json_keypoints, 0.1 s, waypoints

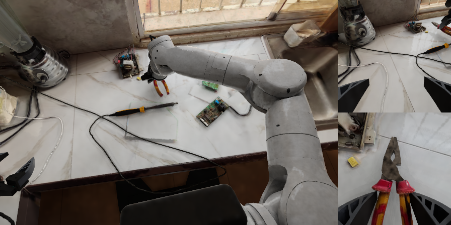R 544 -31 39, 33 9 -94, 25 -97 -1, 45. L 256 411 200, 74 -30 -60, -37 -93 0, 90. Camera 97 6 733, 37 -7 -92, -19 -98 0
{"right": {"points": [504.1, -42.5, 151.7, 535.6, 0.0, 39.3, 551.9, -62.5, 38.8]}, "left": {"points": [167.0, 446.5, 271.5, 235.8, 360.0, 199.4, 276.8, 461.9, 199.9]}}

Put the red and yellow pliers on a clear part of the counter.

{"right": {"points": [503.8, -42.3, 145.6, 541.2, -21.5, 33.1, 546.3, -40.9, 33.0]}}
